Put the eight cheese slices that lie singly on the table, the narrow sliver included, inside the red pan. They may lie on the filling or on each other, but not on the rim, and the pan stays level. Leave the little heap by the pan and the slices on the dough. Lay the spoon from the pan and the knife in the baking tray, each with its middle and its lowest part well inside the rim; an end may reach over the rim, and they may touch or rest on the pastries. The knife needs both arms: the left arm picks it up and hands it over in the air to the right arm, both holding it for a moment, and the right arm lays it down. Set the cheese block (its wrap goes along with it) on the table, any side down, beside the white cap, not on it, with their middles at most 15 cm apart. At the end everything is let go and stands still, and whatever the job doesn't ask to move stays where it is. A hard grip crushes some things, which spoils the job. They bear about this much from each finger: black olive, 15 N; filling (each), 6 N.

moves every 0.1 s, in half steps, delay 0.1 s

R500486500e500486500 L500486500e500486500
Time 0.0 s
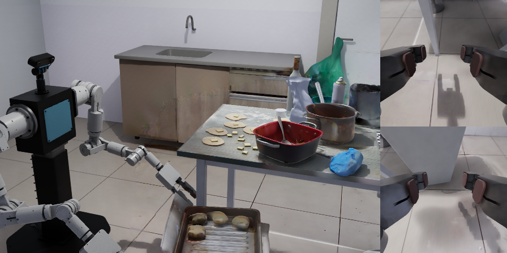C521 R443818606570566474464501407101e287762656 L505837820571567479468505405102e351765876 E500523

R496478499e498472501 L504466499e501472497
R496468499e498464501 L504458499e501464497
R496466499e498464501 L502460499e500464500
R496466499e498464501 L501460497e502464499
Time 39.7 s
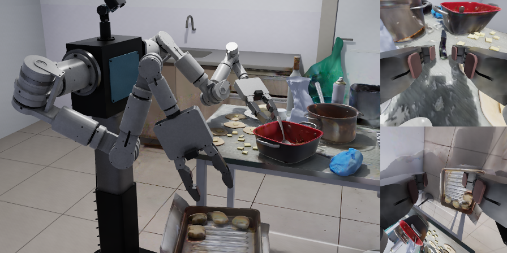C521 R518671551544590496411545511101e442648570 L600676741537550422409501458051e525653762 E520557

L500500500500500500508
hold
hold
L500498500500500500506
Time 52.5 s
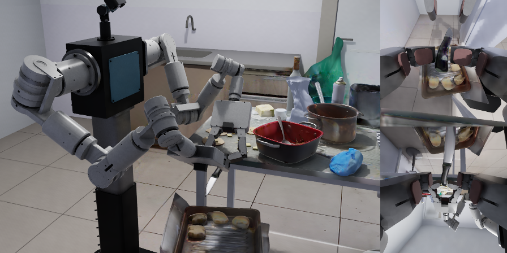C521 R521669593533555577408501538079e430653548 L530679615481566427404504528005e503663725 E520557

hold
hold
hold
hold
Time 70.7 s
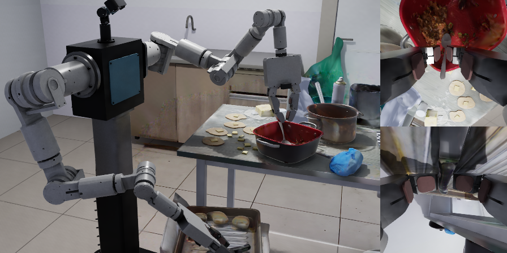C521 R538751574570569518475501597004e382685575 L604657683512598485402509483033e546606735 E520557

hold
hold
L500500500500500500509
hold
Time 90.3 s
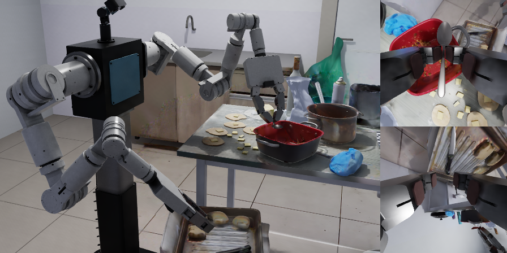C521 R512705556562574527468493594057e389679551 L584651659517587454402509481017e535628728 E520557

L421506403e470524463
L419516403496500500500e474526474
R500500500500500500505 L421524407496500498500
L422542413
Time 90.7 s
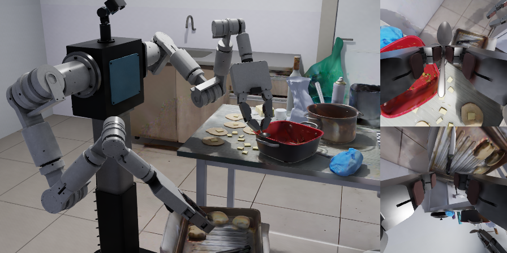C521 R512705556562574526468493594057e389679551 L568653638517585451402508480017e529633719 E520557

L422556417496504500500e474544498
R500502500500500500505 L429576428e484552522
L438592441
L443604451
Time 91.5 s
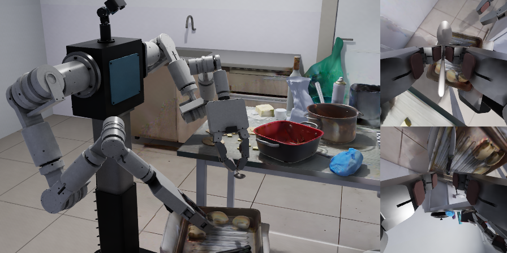C521 R512705556562574526468493595056e389679551 L543687612516584447402508483017e517654725 E520557

L458622476
L460620476502502502500e466544527
R500502500500500500506 L460620478504504502500e464540523
L468604483
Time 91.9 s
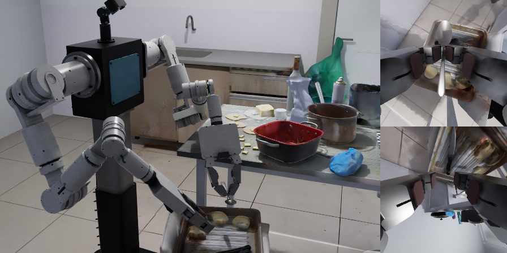C521 R512705556562574526468493595058e389679551 L535711606514584448401507484017e509664730 E520557

L470588485
L477572488
L483564494
L488560497
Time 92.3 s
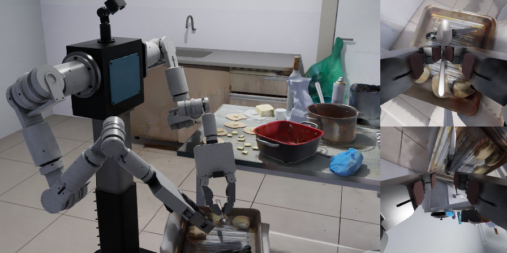C521 R512705556562574526468493595056e389679551 L530729603514585449401507485017e503670733 E520557

L490562499e465524509
L492564503e463524510
L492562503
L494550503500502500525
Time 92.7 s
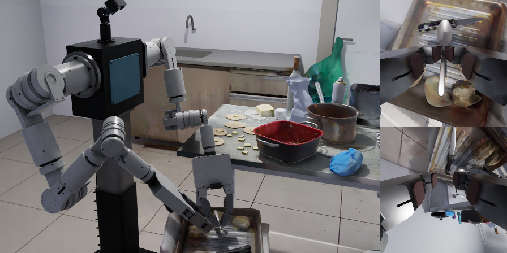C521 R512705556562574526468493595055e389679551 L528741603514585449401507485017e497674735 E520557

L496542504500502500525
L498524502500500500507e482508502
L498508502e485506495
R500500500500500500505
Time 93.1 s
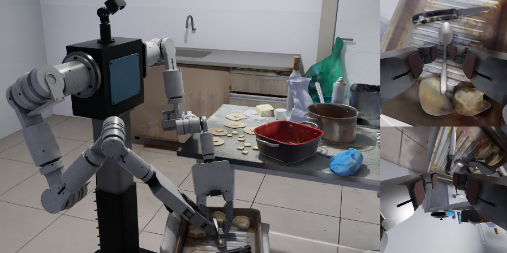C521 R512705556562574526468493595056e389679551 L528748603514585449401508486037e495676737 E520557

L500500500500500500510
hold
R500502500500500500506
L500502500500500500507
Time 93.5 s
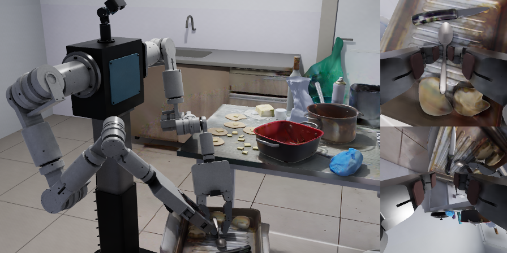C521 R512705556562574526468493595058e389679551 L528748603514585449401507486037e494676737 E520557

hold
R500500500500500500505
L500500500500500500506
hold
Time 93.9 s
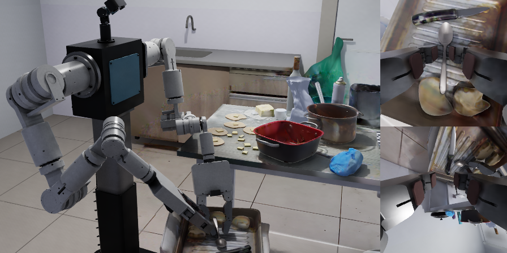C521 R512705556562574526468493595056e389679551 L528748603514585449401507486042e494676737 E520557

hold
L500500500500500500505
L500500500500500500505
hold
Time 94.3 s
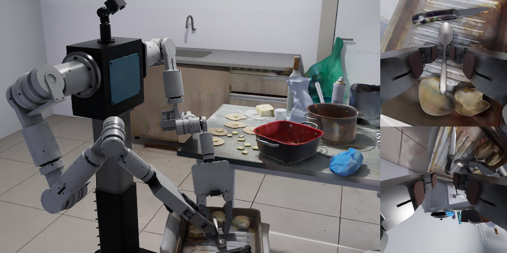C521 R512705556562574526468493595054e389679551 L528748603514585449401507486041e494676737 E520557

R500500500500500500505
L500502500500500500508
hold
R500502500500500500505
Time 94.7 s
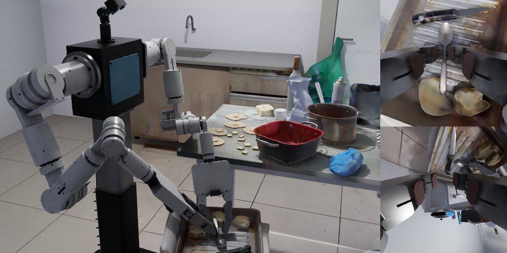C521 R512705556562574526468493595056e389679551 L528748603514585449401507486036e494676737 E520557

L500500500500500500509
hold
R500500500500500500506
L500502500500500500509
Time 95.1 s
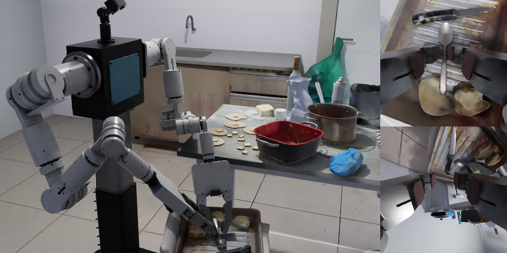C521 R512705556562574526468493595058e389679551 L528748603514585449401508486038e494676737 E520557

hold
R500500500500500500505
L500500500500500500510
hold
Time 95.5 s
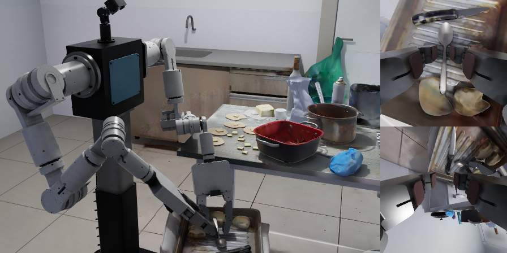C521 R512705556562574526468493595055e389679551 L528748603514585449401508486043e494676737 E520557

R500502500500500500505
L500502500500500500510
hold
hold
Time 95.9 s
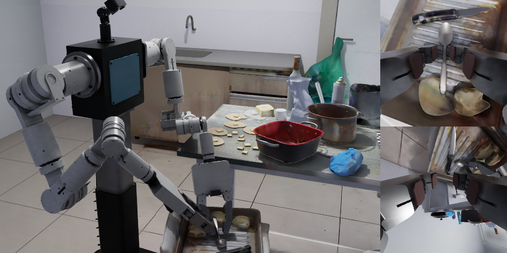C521 R512705556562574526468493595055e389679551 L528748603514585449401508486038e494676737 E520557

L500500500500500500507
hold
hold
L500500500500500500506
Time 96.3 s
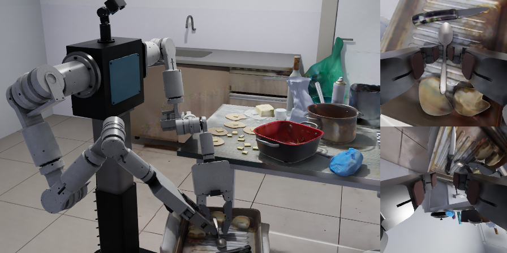C521 R512705556562574526468493595057e389679551 L528748603514585449401508486037e494676737 E520557

hold
hold
R500500500500500500505
L500500500500500500507
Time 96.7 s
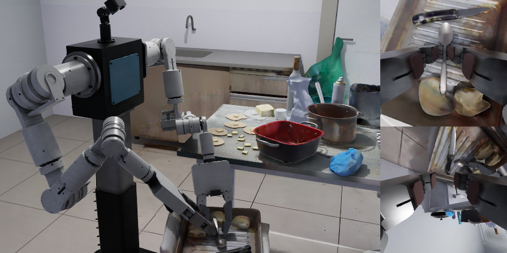C521 R512705556562574526468493595057e389679551 L528748603514585449401508486040e494676737 E520557

hold
R500500500500500500506
L500500500500500500508
hold
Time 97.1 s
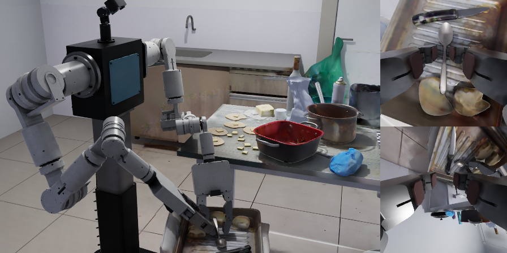C521 R512705556562574526468493595055e389679551 L528748603514585449401508486040e494676737 E520557

R500502500500500500506
L500502500500500500509
hold
R500500500500500500505
